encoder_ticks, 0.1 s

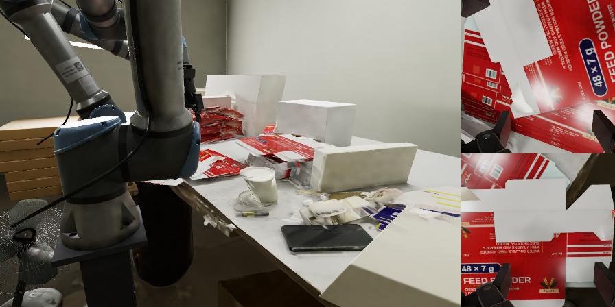R joints -12 -74 -126 -72 87 126, 215 20 184, 4 -6 -100, -75 -66 1, 79. L joints -80 -65 -140 -63 74 167, 319 127 154, 10 -26 -96, -34 90 -28, 78. Camera 45 -841 329, 39 88 -28, 91 -41 0
1911,1202,612,1226,3032,3478,79,1132,1313,457,1334,2892,3953,78

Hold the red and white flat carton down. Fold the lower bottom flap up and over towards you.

1912,1206,619,1218,3032,3479,79,1138,1320,460,1324,2891,3958,79
